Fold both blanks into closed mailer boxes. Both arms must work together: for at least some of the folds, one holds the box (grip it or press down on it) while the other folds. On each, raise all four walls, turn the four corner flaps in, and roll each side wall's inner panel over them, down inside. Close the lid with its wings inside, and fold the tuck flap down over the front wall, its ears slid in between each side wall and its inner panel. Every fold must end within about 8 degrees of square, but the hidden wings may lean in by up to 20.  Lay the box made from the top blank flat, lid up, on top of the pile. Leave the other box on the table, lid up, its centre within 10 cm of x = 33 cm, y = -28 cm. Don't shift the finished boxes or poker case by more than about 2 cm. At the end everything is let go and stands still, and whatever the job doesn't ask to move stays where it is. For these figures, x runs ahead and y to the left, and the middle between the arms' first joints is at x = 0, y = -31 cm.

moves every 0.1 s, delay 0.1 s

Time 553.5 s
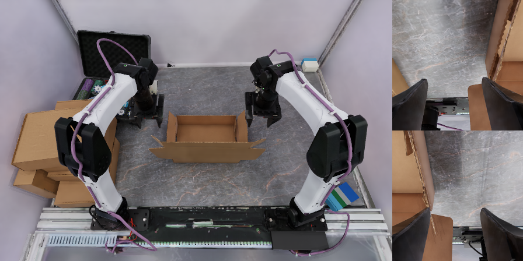C560 R550677356499599512600501498064 L450678358499599510600501499066

L501502500
R500499502 L501502500
R500500503
R500501502
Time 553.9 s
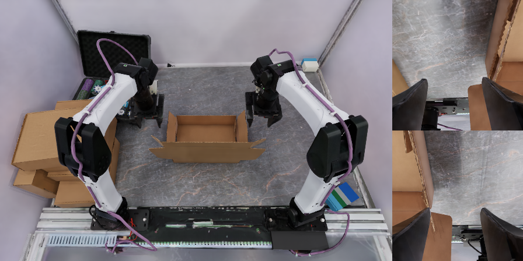C560 R550676356499599513600501498064 L450678358499599510600501499066

R501503501
R500503500
R500503500
R500503500
R500503500
R500503500
R500502500
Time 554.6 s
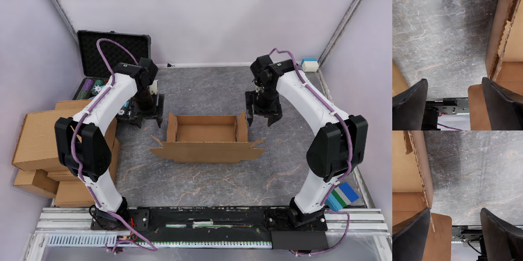C560 R550677356500599512600500498064 L450678358499599510600501499066

hold
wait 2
R505506499499501500500 L502509501498500500500
R510512498 L503517503
R507524498495501500500 L507526503495500500500
